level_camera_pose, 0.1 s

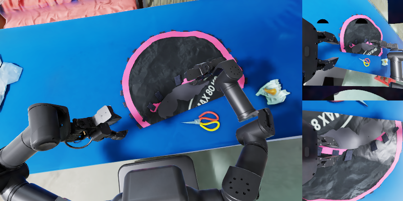R 199 1039 459, -27 96 11, -34 -20 92, 39. L -158 818 142, 42 88 23, 47 1 -88, 59. Camera 1076, -3 95 30, 100 3 0
R550760365473596511466480592039 L461704286542588523547501412059

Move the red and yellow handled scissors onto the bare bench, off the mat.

R550760365473596511465480592040 L461704286542588523547501412060
